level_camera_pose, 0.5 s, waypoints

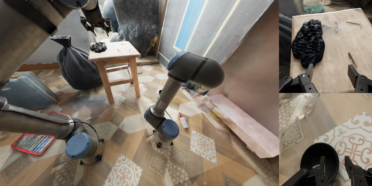R 380 675 724, -57 77 28, 74 33 59, 39. L -227 110 596, -11 73 67, 99 0 16, 67. Camera 747, 4 72 69, 100 -5 0
R595669431443577528574533559039 L443528399489573567599500516067

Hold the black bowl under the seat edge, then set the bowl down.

R594678432443577528574533559000 L423536424515571569598500479038
